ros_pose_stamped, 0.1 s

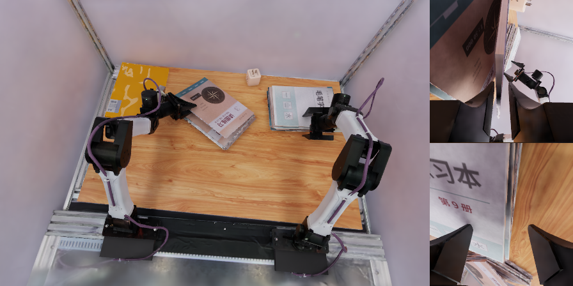R 468 -363 47, 35 3 -94, -93 -4 -35, 82. L 486 135 97, 62 -70 -34, 29 -20 94, 17. Camera -42 17 921, 41 1 -91, 7 -100 2
right_pose: {position: {x: 0.4678, y: -0.3625, z: 0.0469}, orientation: {x: -0.710, y: 0.681, z: -0.120, w: 0.135}}
right_gripper: {position: 0.0820}
left_pose: {position: {x: 0.4864, y: 0.1349, z: 0.0970}, orientation: {x: 0.752, y: 0.324, z: 0.180, w: 0.545}}
left_gripper: {position: 0.0167}

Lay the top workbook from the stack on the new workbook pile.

right_pose: {position: {x: 0.4480, y: -0.3639, z: 0.0187}, orientation: {x: -0.707, y: 0.683, z: -0.124, w: 0.133}}
right_gripper: {position: 0.0829}
left_pose: {position: {x: 0.4822, y: 0.1317, z: 0.0711}, orientation: {x: 0.789, y: 0.350, z: 0.145, w: 0.484}}
left_gripper: {position: 0.0330}
